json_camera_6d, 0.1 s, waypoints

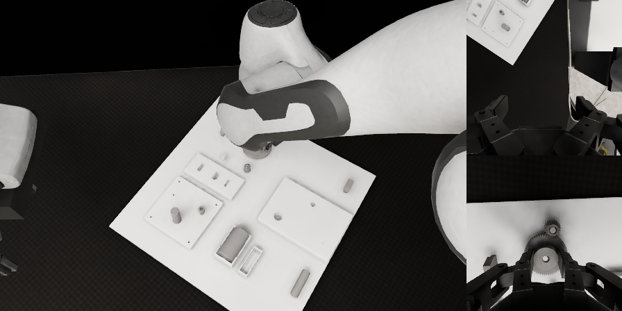R 52 -36 866, 0 50 87, 82 50 -28, 31. L -244 79 472, 1 50 86, 2 86 -50, 85. Camera 771, 0 -50 -87
{"right": {"position": [0.052, -0.036, 0.866], "rotation": [0.579, -0.706, 0.407, 0.815, 0.505, -0.285], "gripper": 0.031}, "left": {"position": [-0.244, 0.079, 0.472], "rotation": [1.000, -0.021, -0.001, 0.018, 0.864, -0.503], "gripper": 0.085}}

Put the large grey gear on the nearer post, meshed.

{"right": {"position": [0.052, -0.036, 0.866], "rotation": [0.579, -0.707, 0.406, 0.815, 0.504, -0.284], "gripper": 0.051}, "left": {"position": [-0.244, 0.079, 0.472], "rotation": [1.000, -0.021, -0.001, 0.018, 0.864, -0.503], "gripper": 0.085}}
